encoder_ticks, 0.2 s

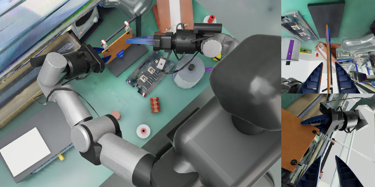R joints -3 -29 24 -116 -71 15 101, 430 -13 294, 69 72 -8, -31 40 86, 32. L joints -61 30 -24 -37 92 82 3, 487 69 187, -1 -73 -68, 100 -2 1, 28. Camera 124 212 1202, 14 -13 -98, -67 -74 0
2009,1715,2322,733,1237,2220,3199,32,1355,2384,1776,1630,3093,2975,2078,28

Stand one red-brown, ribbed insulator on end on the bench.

2040,1710,2288,703,1284,2253,3227,32,1380,2436,1785,1552,3097,3003,2042,28
